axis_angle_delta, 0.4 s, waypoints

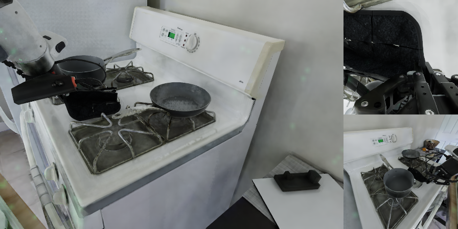R 339 171 73, 40 31 -86, -82 55 -17, 9. Camera 68 -461 420, 68 50 -55, 62 -78 6

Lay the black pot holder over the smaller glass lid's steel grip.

position: 0.6 0.3 0.3; rotation: -0.90 0.42 0.07 13.2; gripper: 0.0
